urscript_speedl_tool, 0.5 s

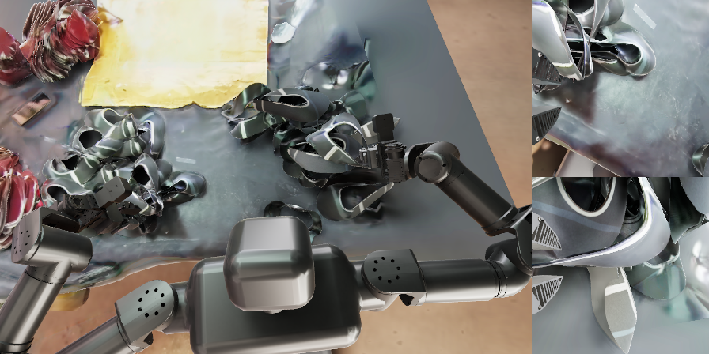R 324 959 431, -2 85 52, 98 -9 17, 26. L -381 887 201, 30 94 18, 52 0 -85, 22. Camera 1109, -2 94 34, 100 2 0

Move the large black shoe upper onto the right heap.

speedl(in_tool([0.000, 0.000, -0.126, 0.00, -0.01, 0.01]), a=5) # right
rq_move(76) # right
speedl(in_tool([0.000, 0.000, 0.000, 0.00, 0.00, 0.00]), a=5) # left
rq_move(193) # left
